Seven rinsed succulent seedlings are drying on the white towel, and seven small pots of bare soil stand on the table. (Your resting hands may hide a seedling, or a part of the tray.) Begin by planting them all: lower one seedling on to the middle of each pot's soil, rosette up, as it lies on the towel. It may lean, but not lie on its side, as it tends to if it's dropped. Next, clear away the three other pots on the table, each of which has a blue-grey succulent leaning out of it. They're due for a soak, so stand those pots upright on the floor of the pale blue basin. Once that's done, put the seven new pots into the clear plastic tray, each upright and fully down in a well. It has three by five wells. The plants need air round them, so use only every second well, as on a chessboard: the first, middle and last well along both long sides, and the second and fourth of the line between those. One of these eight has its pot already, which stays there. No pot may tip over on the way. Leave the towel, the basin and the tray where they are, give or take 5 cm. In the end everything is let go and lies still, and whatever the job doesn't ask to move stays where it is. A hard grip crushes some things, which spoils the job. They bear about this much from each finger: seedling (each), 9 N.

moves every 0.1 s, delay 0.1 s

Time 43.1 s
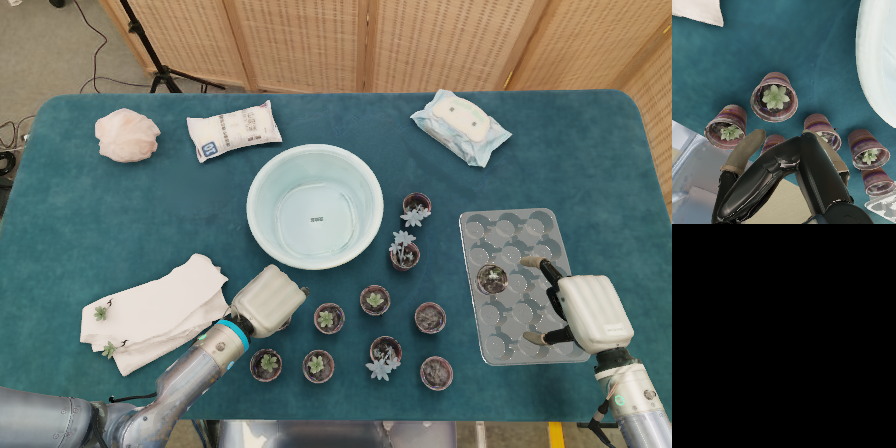C568 R573676288435573524497466594102e612598216 L471690287518597481572500569037e407595248

L464500492500498500500
L464501492500497501500
L465501493
L465501492500498500500
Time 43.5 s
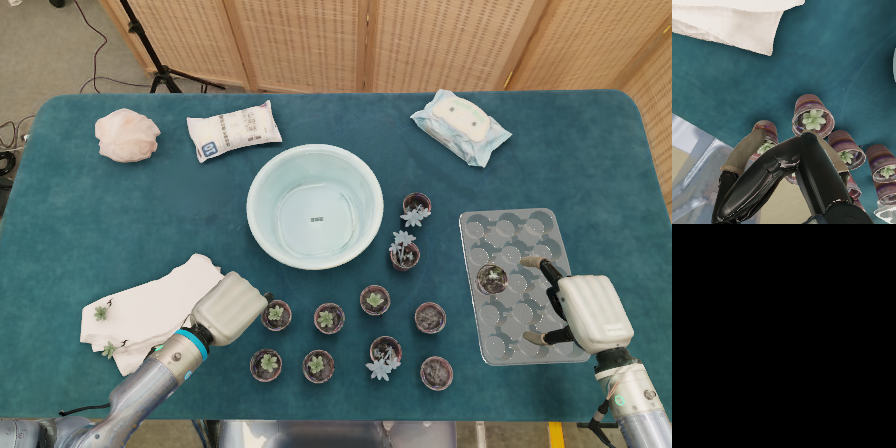C568 R573676288435573524497466594102e612598216 L457690285519597482569500572037e397593240

L463501493500498501500
L463500493500498501500
L464500493500498501500
L463501493
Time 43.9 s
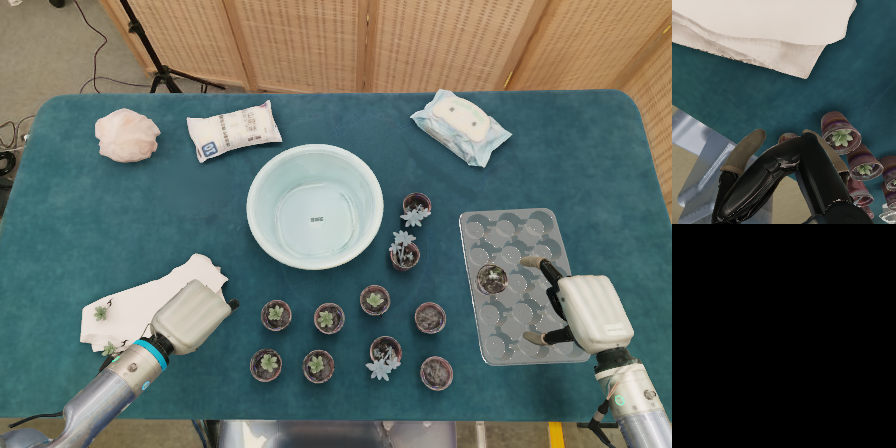C568 R573676288435573524497466594102e612598216 L442690282520596483567500574038e391589233

L464501492500498501500
L463501492
L464501493500498501500
L463502494501498502500
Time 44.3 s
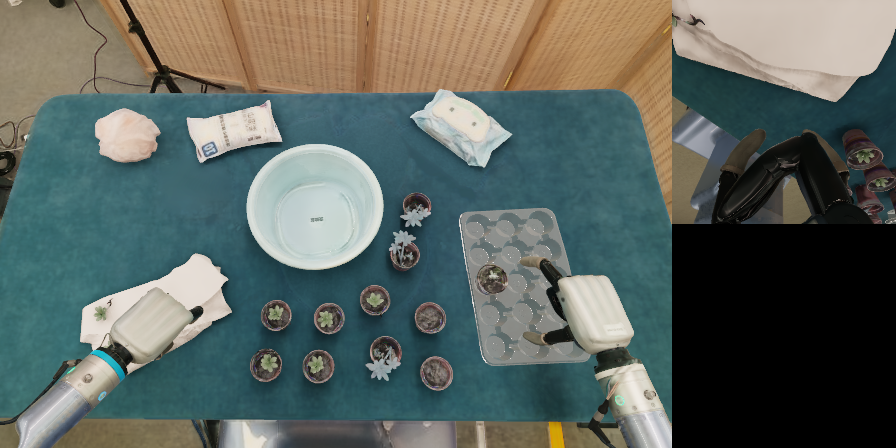C568 R573676288435573524497466594102e612598216 L426691278520596483564500577038e387586226

L464502493501498501500
L464502492500498501500
L464502493500498501500
L465503493
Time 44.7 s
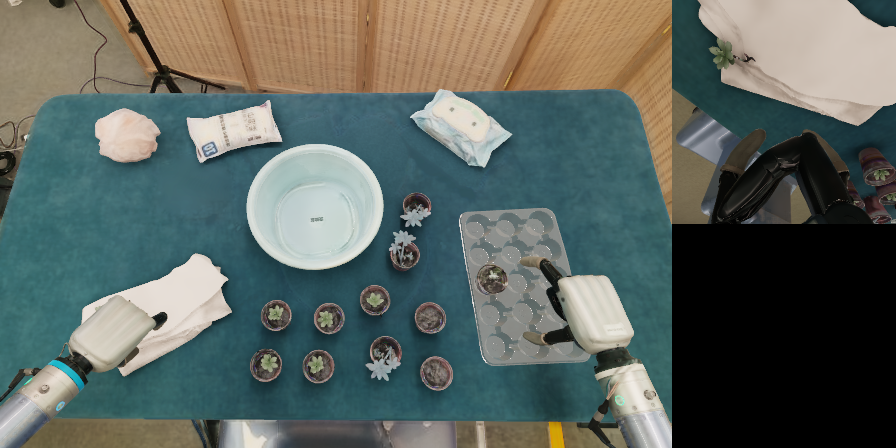C568 R573676288435573524497466594102e612598216 L413691276521596484561500579038e385586222

L468504493501498501500
L480503495
L486506496
L487507497
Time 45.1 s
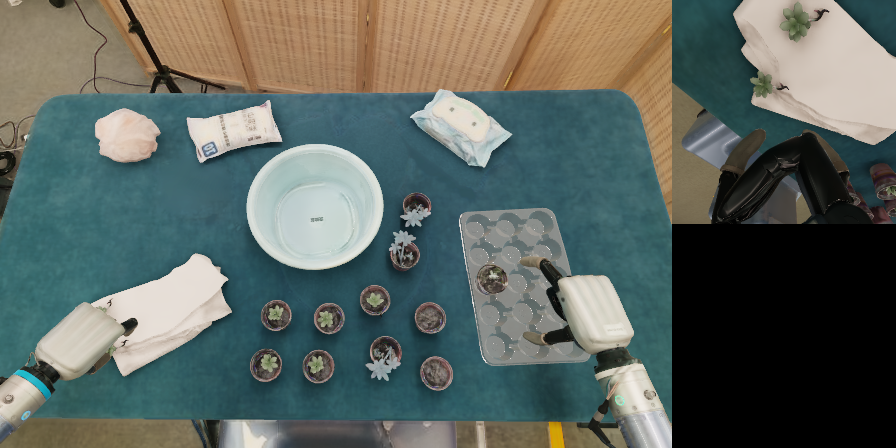C568 R573676288435573524497466594102e612598216 L402693274521597485559500580038e384587219

L486508496
L490506497
L492505497
L493504497
